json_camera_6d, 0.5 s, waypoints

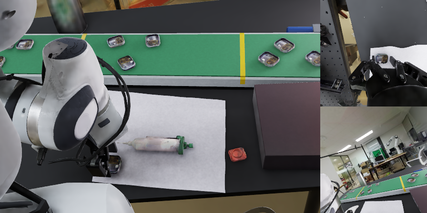R -115 125 867, 10 64 76, 12 -77 63, 61. Camera 748, -11 -64 -76
{"arm": {"position": [-0.115, 0.125, 0.867], "rotation": [-0.987, -0.030, 0.158, 0.124, -0.766, 0.631], "gripper": 0.061}}

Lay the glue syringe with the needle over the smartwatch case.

{"arm": {"position": [-0.111, 0.105, 0.849], "rotation": [-0.987, -0.033, 0.160, 0.127, -0.766, 0.630], "gripper": 0.061}}
